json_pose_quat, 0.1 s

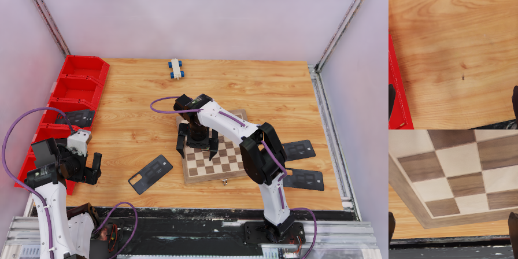R 252 -39 73, -4 -1 -100, -8 -100 1, 91. L 173 332 117, 59 -14 -80, -24 -97 0, 91. Camera -157 -26 992, 49 0 -87, 2 -100 1
{"right": {"position": [0.252, -0.039, 0.073], "rotation": [0.005, 0.999, -0.038, -0.020], "gripper": 0.091}, "left": {"position": [0.173, 0.332, 0.117], "rotation": [0.038, 0.941, -0.113, 0.316], "gripper": 0.091}}

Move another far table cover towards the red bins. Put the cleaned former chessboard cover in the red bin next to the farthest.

{"right": {"position": [0.262, -0.074, 0.086], "rotation": [-0.002, 0.998, 0.059, -0.001], "gripper": 0.092}, "left": {"position": [0.168, 0.298, 0.105], "rotation": [0.063, 0.928, -0.171, 0.324], "gripper": 0.092}}
